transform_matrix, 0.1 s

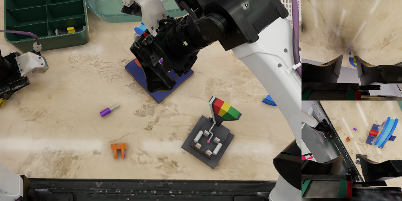R 246 -8 295, 2 59 -81, 83 -46 -32, 62. L 322 423 26, 3 -4 -100, -90 -43 -1, 47. Camera -2 -2 848, 33 1 -94, 1 -100 -1
right matrix: 0.557 0.830 0.018 0.246 0.664 -0.459 0.590 -0.008 0.498 -0.316 -0.807 0.295; gripper: 0.062
left matrix: 0.425 -0.905 0.032 0.322 -0.904 -0.426 -0.038 0.423 0.048 -0.013 -0.999 0.026; gripper: 0.047

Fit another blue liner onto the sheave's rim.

left matrix: 0.427 -0.904 0.022 0.315 -0.903 -0.428 -0.038 0.423 0.043 -0.003 -0.999 0.018; gripper: 0.048
